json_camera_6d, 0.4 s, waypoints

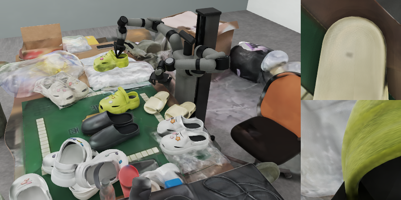R -249 -333 2020, -28 85 44, 39 52 -76, 6. L 71 -95 1743, 14 58 80, 92 23 -33, 89. Camera 1013, 0 -83 -56
{"right": {"position": [-0.249, -0.333, 2.020], "rotation": [0.879, 0.043, 0.475, 0.385, 0.524, -0.760], "gripper": 0.006}, "left": {"position": [0.071, -0.095, 1.743], "rotation": [0.375, -0.781, 0.499, 0.916, 0.229, -0.328], "gripper": 0.089}}

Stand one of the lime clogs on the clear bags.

{"right": {"position": [-0.259, -0.345, 2.065], "rotation": [0.886, 0.021, 0.464, 0.386, 0.523, -0.760], "gripper": 0.000}, "left": {"position": [0.071, -0.095, 1.743], "rotation": [0.374, -0.781, 0.500, 0.917, 0.229, -0.327], "gripper": 0.089}}
